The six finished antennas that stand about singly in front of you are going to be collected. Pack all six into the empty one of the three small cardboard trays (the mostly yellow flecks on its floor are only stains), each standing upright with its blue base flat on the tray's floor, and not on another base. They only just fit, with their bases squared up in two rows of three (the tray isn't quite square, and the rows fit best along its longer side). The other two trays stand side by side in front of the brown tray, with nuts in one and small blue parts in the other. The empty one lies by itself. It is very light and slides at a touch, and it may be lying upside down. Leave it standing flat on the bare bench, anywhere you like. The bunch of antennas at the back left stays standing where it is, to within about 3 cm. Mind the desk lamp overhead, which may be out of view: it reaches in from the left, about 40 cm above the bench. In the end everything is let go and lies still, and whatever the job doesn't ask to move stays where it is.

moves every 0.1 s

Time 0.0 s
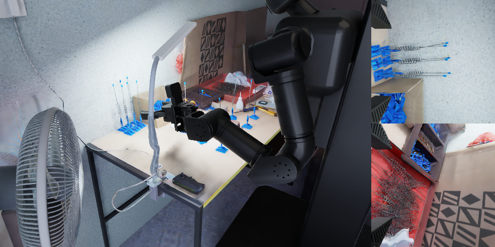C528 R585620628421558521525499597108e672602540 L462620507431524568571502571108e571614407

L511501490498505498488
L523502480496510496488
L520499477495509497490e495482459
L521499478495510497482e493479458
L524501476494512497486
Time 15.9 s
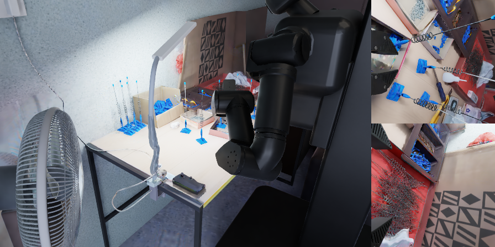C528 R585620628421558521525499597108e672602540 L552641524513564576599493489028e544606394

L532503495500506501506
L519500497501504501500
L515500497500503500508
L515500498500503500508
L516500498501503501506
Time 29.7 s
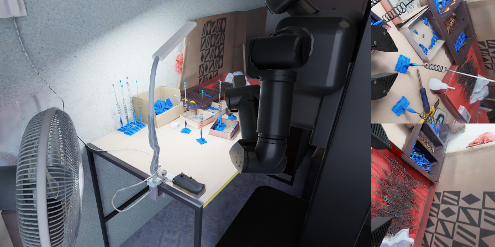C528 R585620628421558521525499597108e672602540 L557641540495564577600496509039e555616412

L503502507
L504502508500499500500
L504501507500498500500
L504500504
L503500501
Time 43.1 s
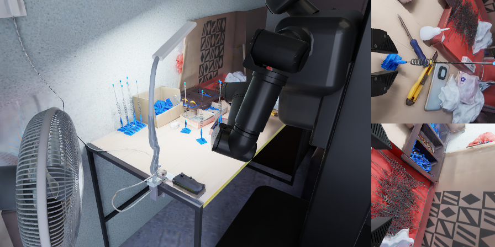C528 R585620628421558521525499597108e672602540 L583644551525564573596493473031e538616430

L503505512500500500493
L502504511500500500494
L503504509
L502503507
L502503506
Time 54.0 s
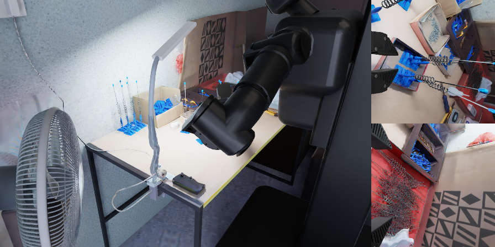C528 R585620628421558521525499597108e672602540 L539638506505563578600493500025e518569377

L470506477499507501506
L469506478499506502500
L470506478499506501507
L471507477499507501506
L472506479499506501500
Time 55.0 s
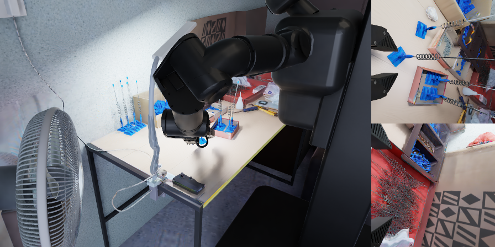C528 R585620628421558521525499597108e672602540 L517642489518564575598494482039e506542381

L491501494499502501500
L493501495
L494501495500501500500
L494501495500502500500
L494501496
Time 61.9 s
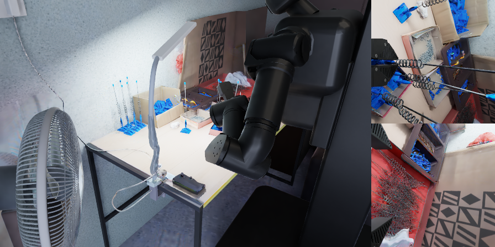C528 R585620628421558521525499597108e672602540 L534641520475563574593495535008e534598388

L497512498
L497512498
L498510498
L499509498
L499508498
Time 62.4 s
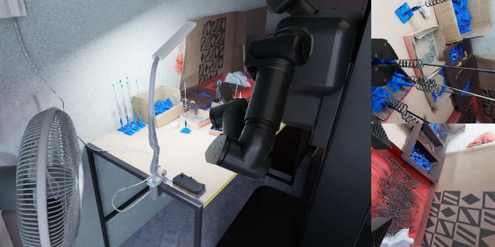C528 R585620628421558521525499597108e672602540 L533644520475563573593496535008e534598387

L499507498
L499507498
L499506498499499499514
L500505498499499499509
L499504498499500500507
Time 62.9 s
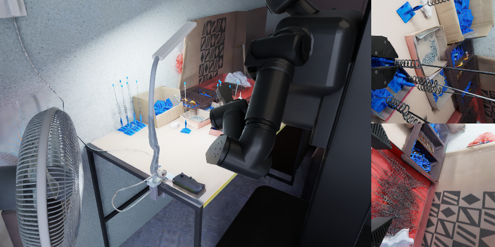C528 R585620628421558521525499597108e672602540 L533645520475563573593495536015e535598387

L498504498
L498504499
L499502499
hold
hold
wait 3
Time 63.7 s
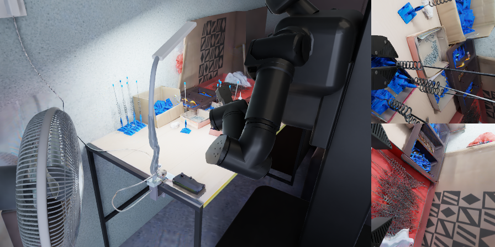C528 R585620628421558521525499597108e672602540 L533646520475564573593495536015e534597387

L502494493
L505487487
L504479481501501500506
L502478476501502500506
L486487484500505501511
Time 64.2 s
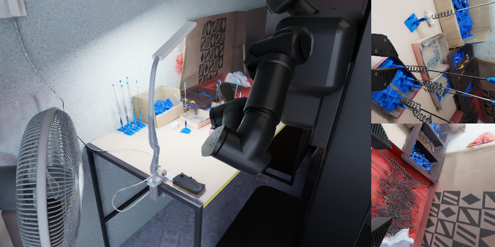C528 R585620628421558521525499597108e672602540 L533641511476564573594496535019e531588380

L473496495500508501508
L462500499500507503506
L460504498500506503509
L461504499500506502507
L463504498499506502505
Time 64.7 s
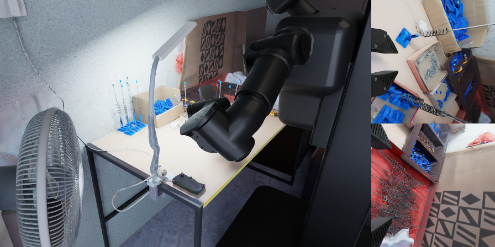C528 R585620628421558521525499597108e672602540 L517641510487564576598497519032e520576378

L475501499500503502500
L479501499500502502508
L482502500500503501507
L479501500500503501505
L484501500
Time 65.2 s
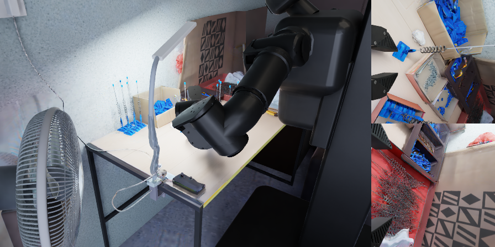C528 R585620628421558521525499597108e672602540 L509642510491564577599498513038e517573379

L486501499500501501500
L490500500500502501500
L490500500
L490500500500501501500
L491501500
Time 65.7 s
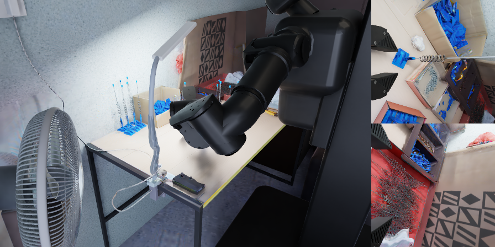C528 R585620628421558521525499597108e672602540 L503642509492564577599499510039e516572379

L491500500500501501500
L495500500
L497500501
hold
hold
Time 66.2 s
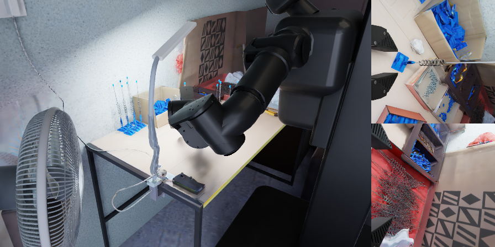C528 R585620628421558521525499597108e672602540 L501642510492564577600500510039e516574380

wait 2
L499504511500500499491
L498508520500500500491
L498506523500500500493
L498504517
L497501514501500500493
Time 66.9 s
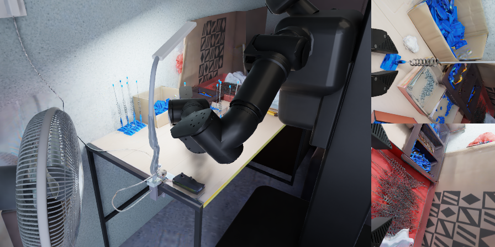C528 R585620628421558521525499597108e672602540 L501645518493564576600500509030e517584386

L498502511501500500493
L499502510500500500495
L499501508
L499500508
L499501505
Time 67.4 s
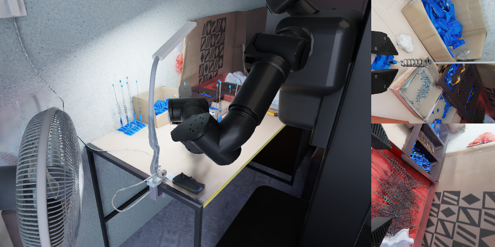C528 R585620628421558521525499597108e672602540 L500646522493564577600500509025e517588390

L499501505
L499500506
L500500506
L499500503500500500475
L499500501500500500475
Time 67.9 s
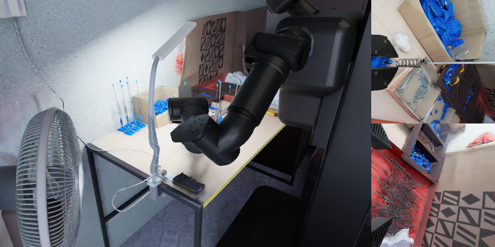C528 R585620628421558521525499597108e672602540 L500646524493564577600500509012e517590392

L500500501500500500484
L500500500500500500493
L500500500500500500493
L500500500500500500493
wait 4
L500487499
L500475499
L504465489
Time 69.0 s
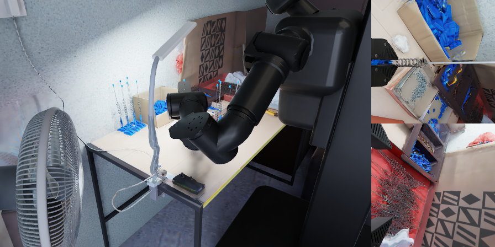C528 R585620628421558521525499597108e672602540 L500641523493565576599499510008e516587391

L509465476
L521479476
L532490483501500501493
L536496487
L536497488500500499493e507489488
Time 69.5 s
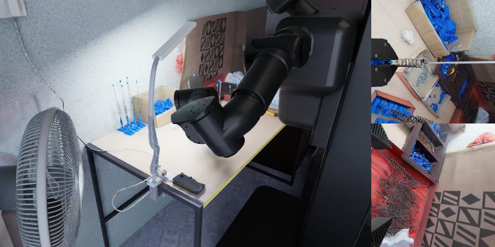C528 R585620628421558521525499597108e672602540 L510634513491564576599500511008e516574380

L535498489500499499493e507492489
L535498491
L523498494
L519497496500500500493
L517496496
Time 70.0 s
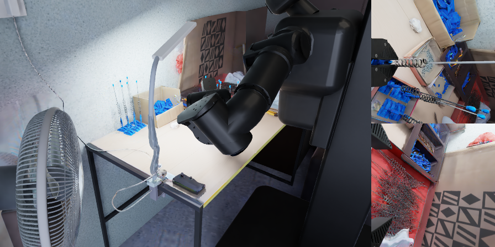C528 R585620628421558521525499597108e672602540 L521634509489564576599500514008e518571377

L520497496
L517498496
L515498497
L512497498501500499493
L511497498
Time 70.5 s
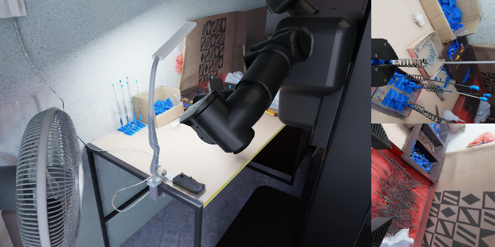C528 R585620628421558521525499597108e672602540 L527634506489564576599500514008e519568375

L511498498
L511498499
L510497499
L507497500
L505497501
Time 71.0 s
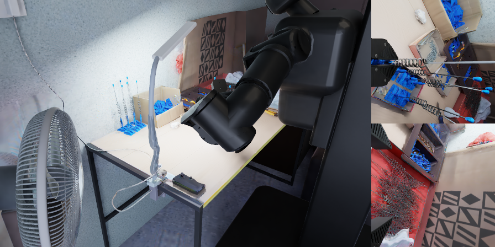C528 R585620628421558521525499597108e672602540 L530634505489564576599500514008e519568375

L504497501
L503496501
L503496502
L503497502
L502497501
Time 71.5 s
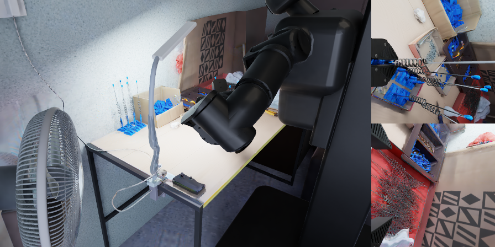C528 R585620628421558521525499597108e672602540 L530634506490564576599499514008e519569375

L502499500
hold
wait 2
L513500507500504500493
L525501513500508500493
L529498517501509500493
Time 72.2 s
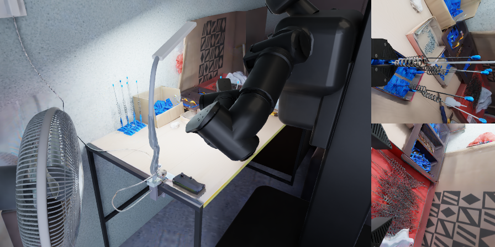C528 R585620628421558521525499597108e672602540 L537634508495564576600500506008e522576377

L527499517500508500493
L519499518500506500493
L509499520501503500493
L503509511
L499519501
